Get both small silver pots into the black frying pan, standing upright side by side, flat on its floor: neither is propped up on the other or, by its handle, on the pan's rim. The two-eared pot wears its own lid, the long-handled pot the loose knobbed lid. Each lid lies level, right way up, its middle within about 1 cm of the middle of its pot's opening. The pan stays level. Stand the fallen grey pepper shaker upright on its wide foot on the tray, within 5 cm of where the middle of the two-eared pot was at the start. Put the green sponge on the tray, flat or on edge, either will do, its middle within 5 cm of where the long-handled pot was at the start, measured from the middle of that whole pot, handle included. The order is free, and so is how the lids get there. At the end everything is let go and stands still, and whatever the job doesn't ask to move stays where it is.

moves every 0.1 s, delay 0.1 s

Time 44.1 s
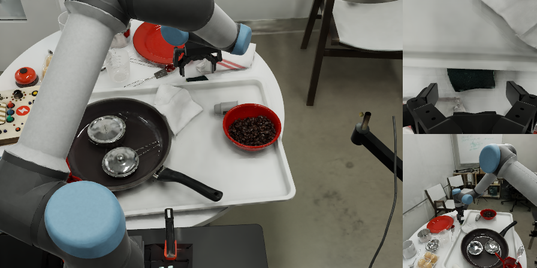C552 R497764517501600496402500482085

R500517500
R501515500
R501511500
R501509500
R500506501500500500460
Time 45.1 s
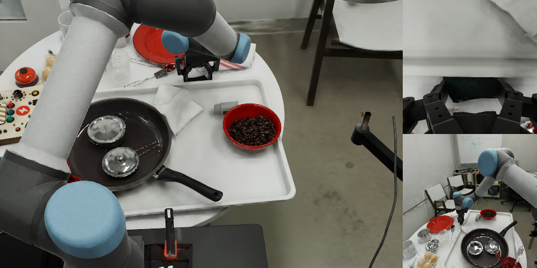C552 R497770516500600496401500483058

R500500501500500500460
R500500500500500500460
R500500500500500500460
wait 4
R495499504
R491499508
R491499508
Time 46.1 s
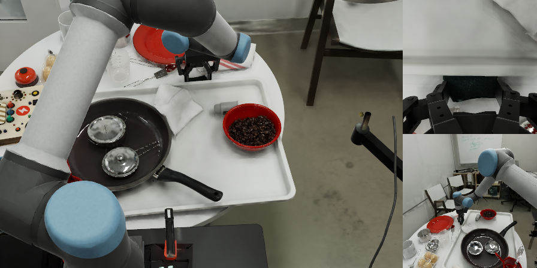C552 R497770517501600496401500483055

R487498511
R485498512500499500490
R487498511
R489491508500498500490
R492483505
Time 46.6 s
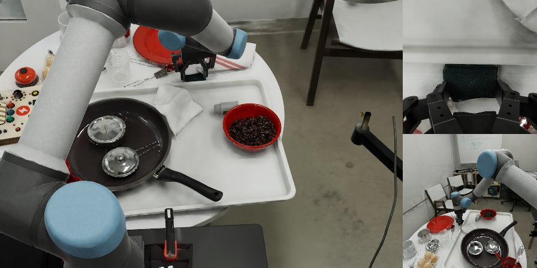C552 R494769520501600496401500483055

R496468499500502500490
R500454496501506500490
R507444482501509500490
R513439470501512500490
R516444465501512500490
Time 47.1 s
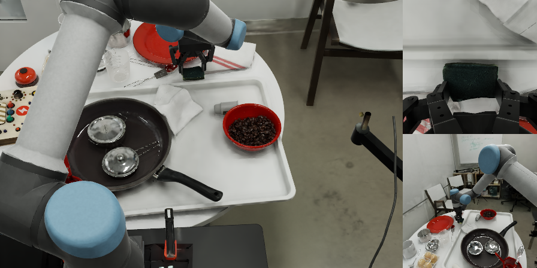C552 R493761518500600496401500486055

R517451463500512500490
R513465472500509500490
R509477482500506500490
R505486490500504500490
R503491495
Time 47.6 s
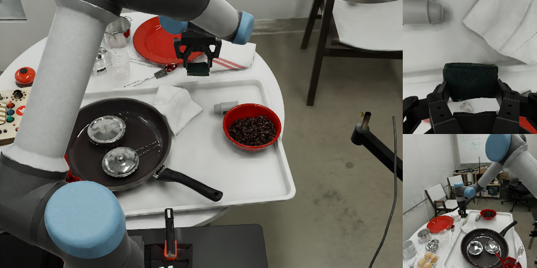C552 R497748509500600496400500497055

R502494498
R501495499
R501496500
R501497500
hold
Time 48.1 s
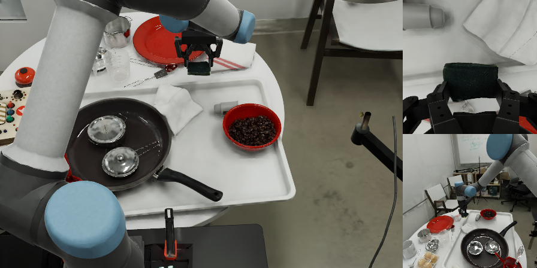C552 R498747509500600496400500498055

hold
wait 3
R507502493
R529505471500501500490
R557508439501502500490
R582510400501504500490
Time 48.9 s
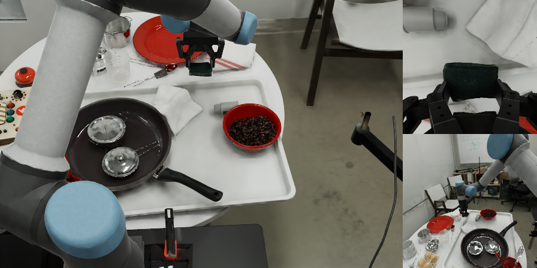C552 R501747506500600496400500499054

R571508411501504500490
R577509384500505500490
R555506411500504500490
R556506385500504500490
R551506367500505500490
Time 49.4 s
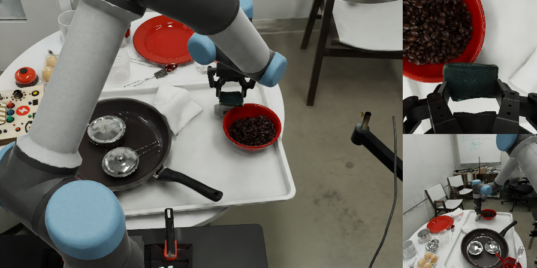C552 R522750478499600496400499503054

R539504389500504500490
R530503382500505499490
R519501391500504499490
R512501409500504499490
R506500435
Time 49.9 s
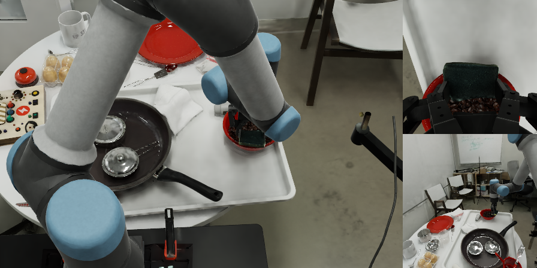C552 R534751443499600496400499508054

R503500460
R501500479
R501500490
R501500495
R501499498
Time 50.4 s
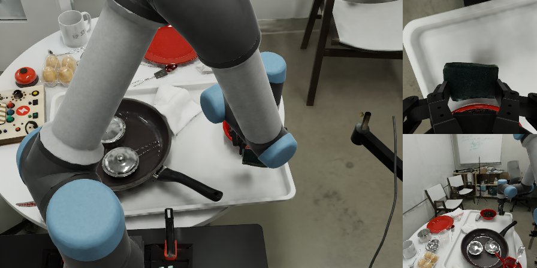C552 R535751430499600497400500510054

hold
hold
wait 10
R499507500
R499513500
R499519500
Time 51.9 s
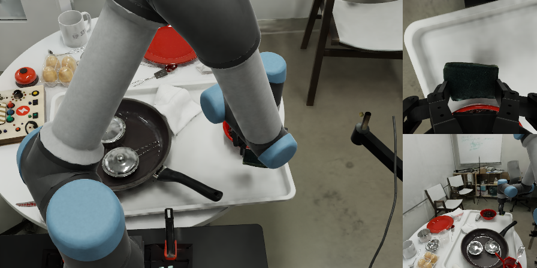C552 R535751430500600496400500510054

R500523500
R500525500
R500525500
R500525500
R500525499
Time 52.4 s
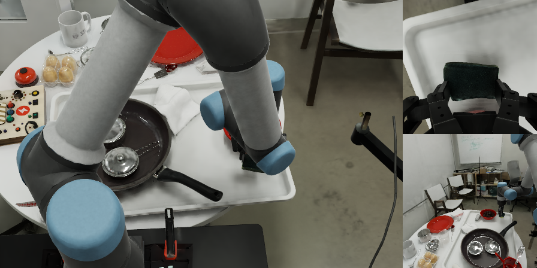C552 R535758430500600496400500510054

R500526499
R499526499
R500523499
R500520500
R500515500
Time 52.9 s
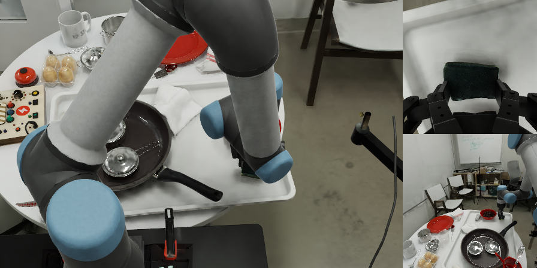C552 R535764430500600496400500510054

R500511500
R500508499500500500520
R499505499500500500520
R499504499500500500520
R499503499500500500520
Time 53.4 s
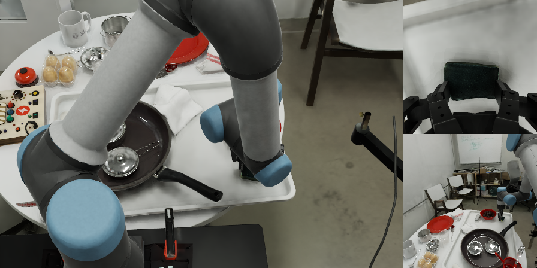C552 R536767430500600497400500510054

R499502499500500501520
R499502499500500501505
hold
hold
hold
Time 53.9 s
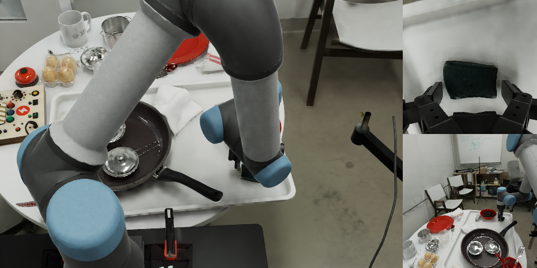C552 R535768430500600497400500510074

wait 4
R501495500
R501491501
R501481501
R501471501
R500456500497493497480
R500445500494486494480
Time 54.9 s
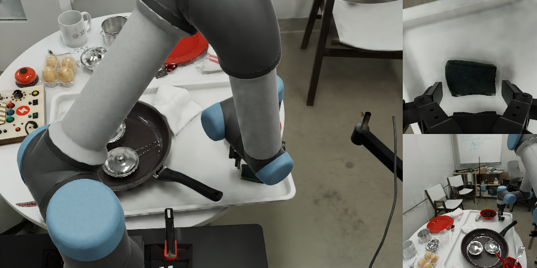C552 R536763430499600496400499509074

R500434499491479492480
R500426499490475490490
R500430500490474490490
R499436500490475491500
R499454500493482493500
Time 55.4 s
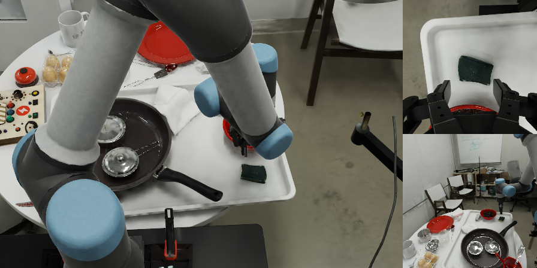C552 R536746430508599489401507490054

R498470500495488495500
R498483500497493497500
R498491500498496498500
R498495500
R498497500
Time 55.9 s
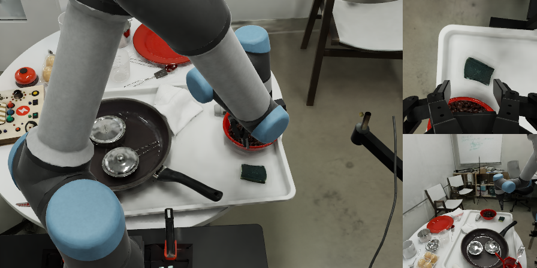C552 R536737429514598485403511477054

R498498501
hold
hold
hold
hold
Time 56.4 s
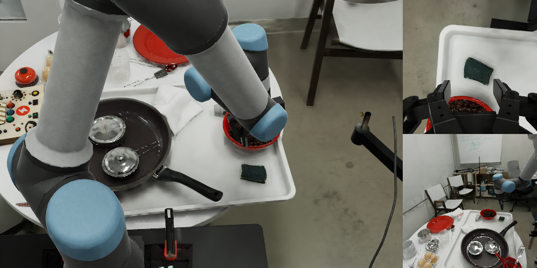C552 R536736430515598485404511475054

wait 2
R501502503500498500500
R502505513497490497500
R502510529494479494500
R500516548490466489500
R496522568485454485500
R487527584481445482500
R476530597478439479500
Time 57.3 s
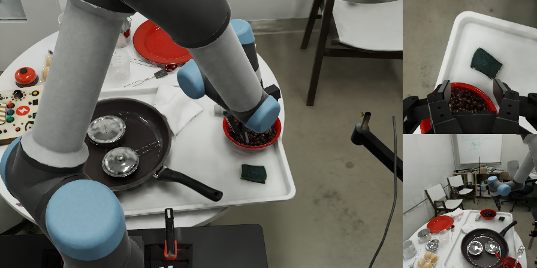C552 R536739440527595483414516451054

R462532603475436477500
R449532603474437475500
R439531596475441475500
R435528584477448476500
R438524568480457479500
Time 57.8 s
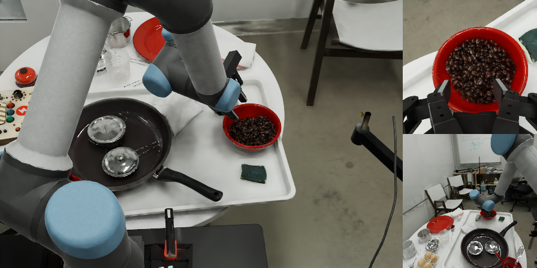C552 R523749472561579490471511405054

R450518549485469484500
R465512531490480489500
R479508517494489494500
R489505509497494497500
R495503504499497498500
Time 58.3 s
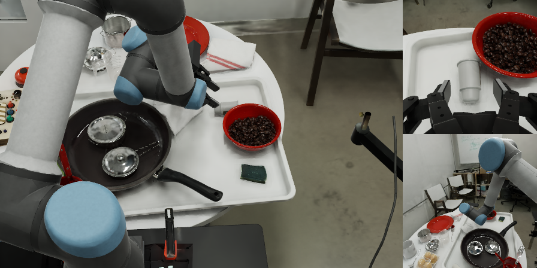C552 R511753483572570498497501400054

R498502502
R499502501
hold
hold
hold
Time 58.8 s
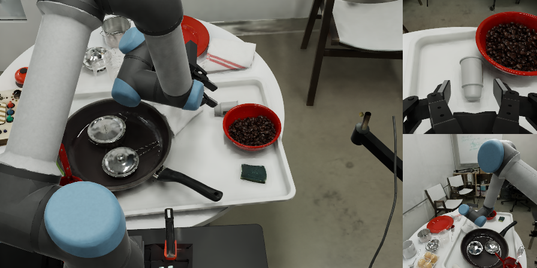C552 R510754484573568500499500400054

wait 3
R504505499500500502500
R507510499500500504500
R506510499500499504500
R509513499500500503500
R510516499
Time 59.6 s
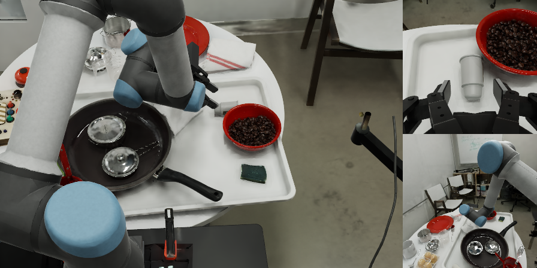C552 R511755484572570500500500400054

R511518499
R512520499
R513521499
R513522499
R512519499
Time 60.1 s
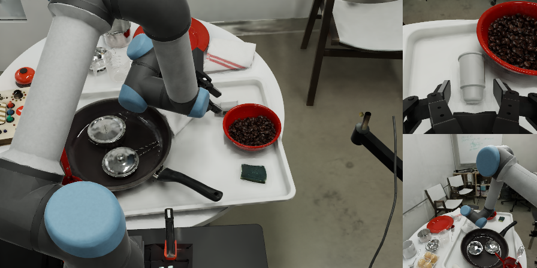C552 R514761484571571500500500400054

R510517499
R509514499
R507511499
R506509500
R505506500500500500460
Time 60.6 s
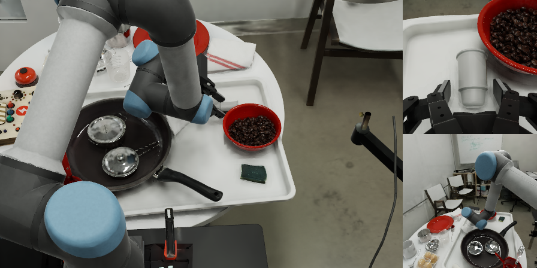C552 R516766484571571500499500400054

R504504500500500500460
R503502499500500500460
R502501499
R502500499500500500460
R502501499500500500463
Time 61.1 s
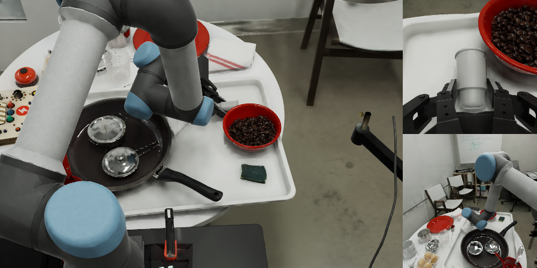C552 R517766484571570500500500400037

R501501499500500501463
R500501499500500501463
R500500499
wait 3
R498498504
R496496508
R494492513
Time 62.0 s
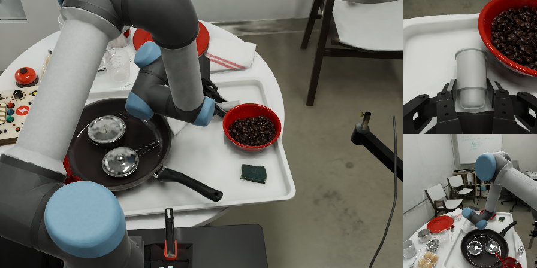C552 R517766484571571500500500400037

R492488517500500502490
R489477517500500508490
R488467515500500513490
R488456508503497519490
R490448501507495523490
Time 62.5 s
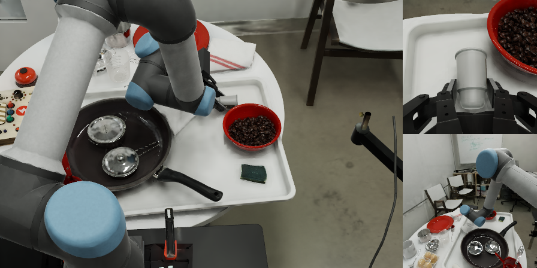C552 R515762488565576500500500400037

R490442486510492526490
R490437473512491527490
R488436461513490528490
R487436453514490528490
R486439448514489528490
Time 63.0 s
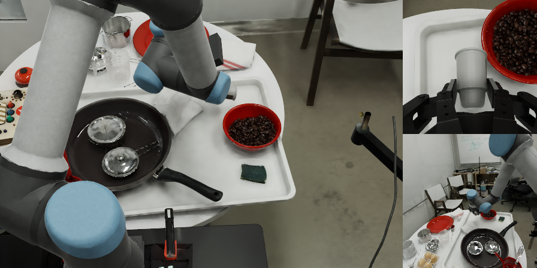C552 R513747483544589511506509401037

R486442446515489528490
R487450451514490526490
R487457457513491524490
R490469470509494517490
R493479481506496511490
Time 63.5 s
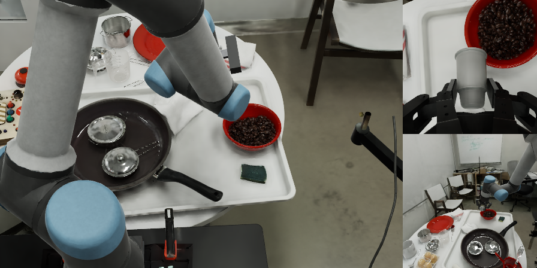C552 R509730467513595528511527404037

R496487490503498506490
R497493495502499503490
R498496497
R498497499
R499498499
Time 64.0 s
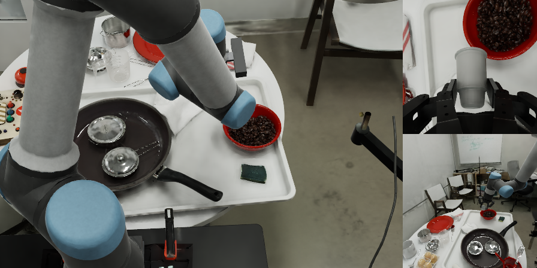C552 R508727464507595531511530405037

hold
hold
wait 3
R500508495499502503490
R500528480496506514490
R497552460494514530490
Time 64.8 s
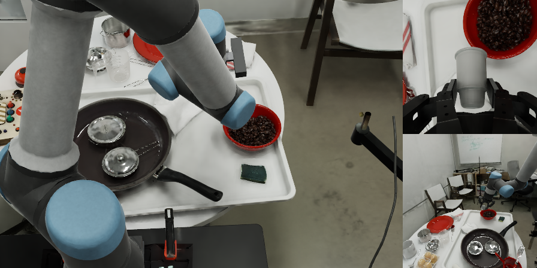C552 R508727464507595531511531405037

R490571441494524547490
R482578429496533562490
R476570428499542571490
R475553436503547572490
R479533451505547566490
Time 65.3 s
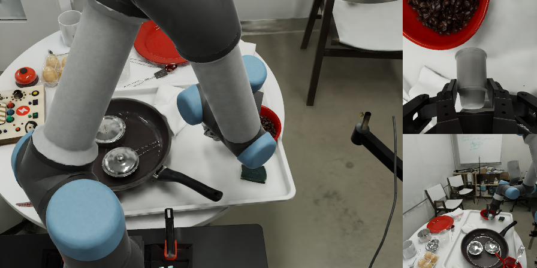C552 R505747447468590529474521406037

R485518467506539552490
R491508481504527535490
R496503490503517521490
R498502495502509511490
R499501497501504505490
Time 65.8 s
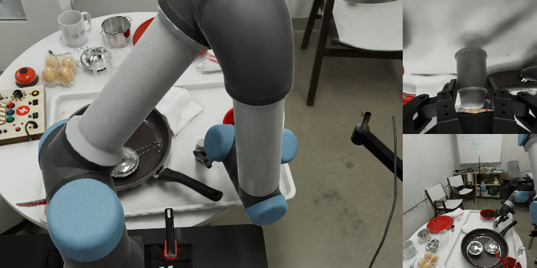C552 R501753437443566549436502423037

R499501499500502503490
hold
hold
hold
hold
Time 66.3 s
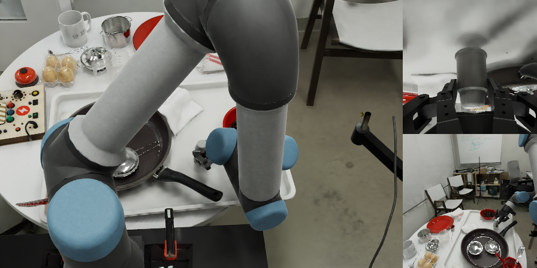C552 R500753436442563551434500425037

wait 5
R500502500
R500504500
R500506500
R499507500
R499506500
R499506500
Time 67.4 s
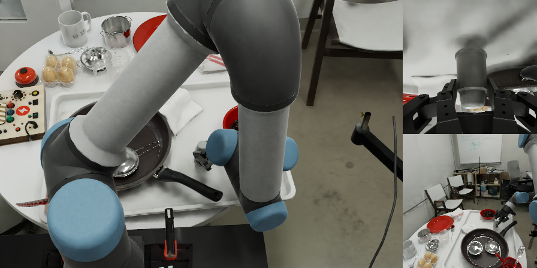C552 R501754437442563551434500425037

R499505500
R499505500
R499505500
R499505500
R499504500
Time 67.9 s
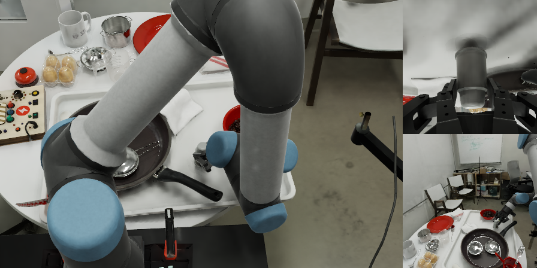C552 R501756437442563551434500425037

R499504500
R499504500
R499504500
R499505500
R499505500
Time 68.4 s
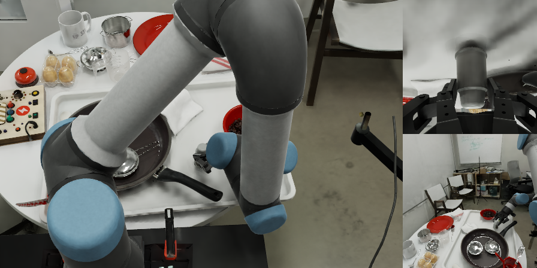C552 R501757437442563551434500425037

R499505499
R499504499
R499504500
R499504500
R499503500
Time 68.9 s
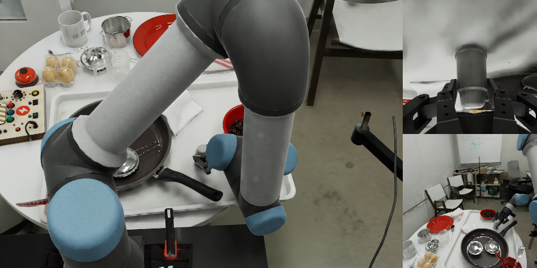C552 R501758436442563551434500425037

R499502500
hold
hold
hold
R499500500500500500525
R500500500500500500525
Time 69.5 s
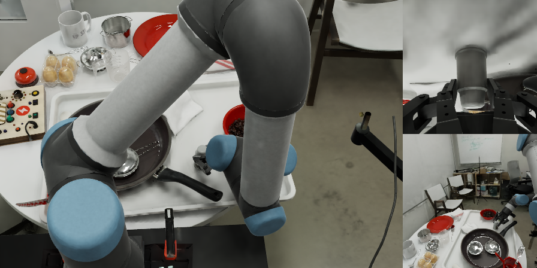C552 R501758436442563551434500425037

R500500500500500500525
R500500500500500500525
R500500500500500500524
R500500500500500500509
hold
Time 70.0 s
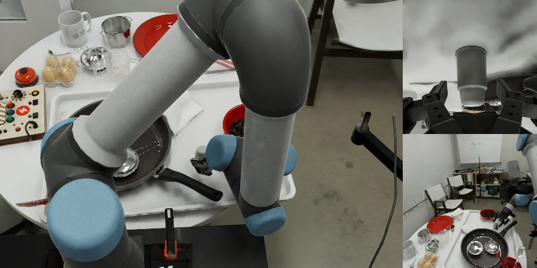C552 R501758436442563551434500425062

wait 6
R501497499
R502495498
R505487495
R508480493
R511470491500500499523
R512461489500500499523
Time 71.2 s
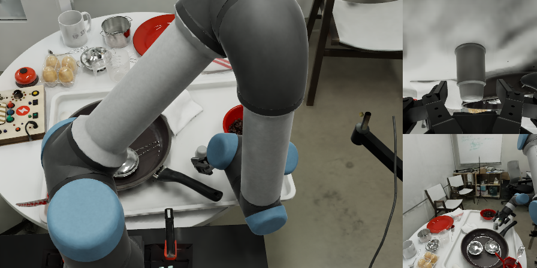C552 R501755435442563551434500425062

R510452491500500499523
R507445494500500500523
R504448497500500500513
R502452498
R501465499
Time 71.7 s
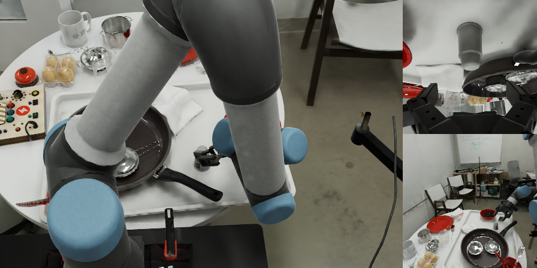C552 R504743434442563551434500425085

R501477499
R501487499
R501493499
R501497499
hold
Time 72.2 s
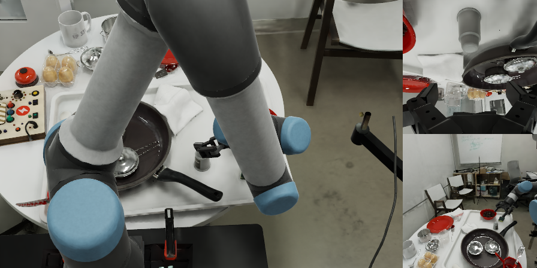C552 R504735434442563551434500425085

hold
hold
R500502500
hold
hold
hold
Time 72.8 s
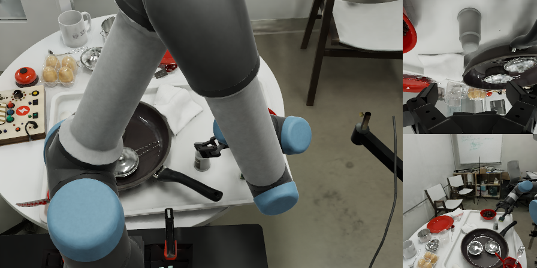C552 R504735433442564551434500425085

hold
hold
hold
hold
hold
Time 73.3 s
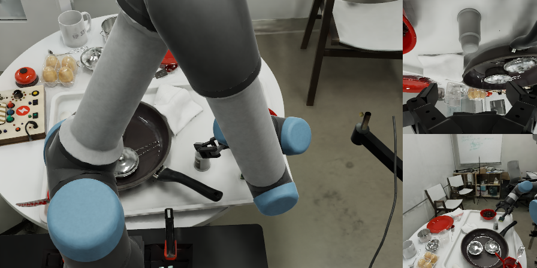C552 R504736433442564551434500425085

hold
hold
hold
hold
hold
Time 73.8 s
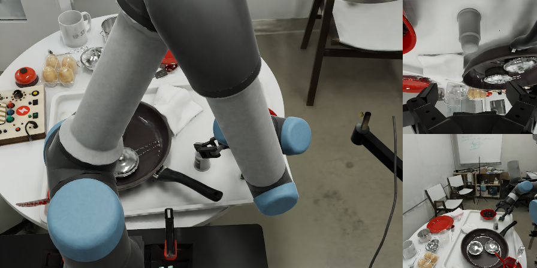C552 R504736433442563551434500425085

hold
hold
hold
hold
hold
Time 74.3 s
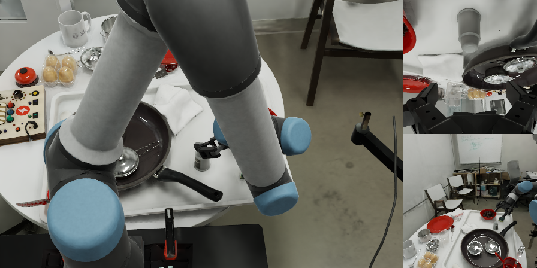C552 R504736433442563551434500425085

done
